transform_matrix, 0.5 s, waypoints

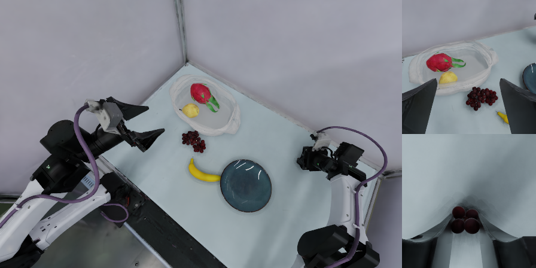R 587 -250 20, 45 37 -81, 64 -77 1, 32. L 254 264 323, 96 -28 0, -28 -96 -6, 88. Camera 149 1 751, 33 25 -91, 60 -80 0
right matrix: 0.619 0.641 0.454 0.587 0.522 -0.767 0.373 -0.250 0.587 0.006 -0.809 0.020; gripper: 0.032
left matrix: -0.017 -0.280 0.960 0.254 -0.060 -0.958 -0.280 0.264 0.998 -0.062 -0.001 0.323; gripper: 0.088

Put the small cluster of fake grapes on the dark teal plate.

right matrix: 0.607 0.670 0.427 0.540 0.545 -0.743 0.389 -0.235 0.578 -0.003 -0.816 0.062; gripper: 0.000
